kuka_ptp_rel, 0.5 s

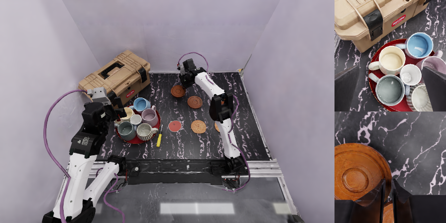R joints 22 144 134 -47 -3 -4, 547 -81 69, 50 26 -83, 45 -89 -1, 10. L joints -12 38 57 -41 -20 -11, 235 304 287, 92 15 -36, 18 -98 5, 92. Camera -126 23 852, 51 2 -86, 0 -100 -3

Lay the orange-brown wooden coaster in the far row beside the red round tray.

R: PTP_REL {A1 -0.01, A2 0.24, A3 0.34, A4 -0.16, A5 -0.01, A6 -0.02}
R: GRIP(0.0)
